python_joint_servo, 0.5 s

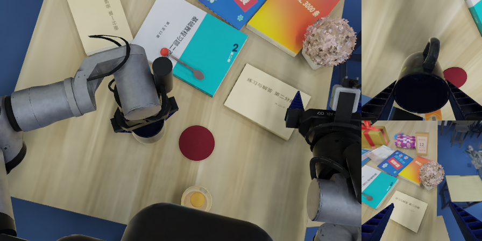R joints -12 -8 -7 -139 -14 86 -93, 446 -227 252, 82 10 -56, 14 -99 3, 103. L joints -55 43 -53 -99 63 91 -5, 344 128 95, 0 0 -100, 55 -83 0, 82. Camera 134 -1 1124, 22 5 -97, 23 -97 0
right.servo_j([-0.201, -0.146, -0.128, -2.419, -0.237, 1.509, -1.622])
right.gripper.move(0.103)
left.servo_j([-0.968, 0.755, -0.925, -1.725, 1.108, 1.596, -0.079])
left.gripper.move(0.082)

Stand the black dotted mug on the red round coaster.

left.servo_j([-1.123, 0.621, -1.059, -1.616, 1.142, 1.577, 0.530])
left.gripper.move(0.041)
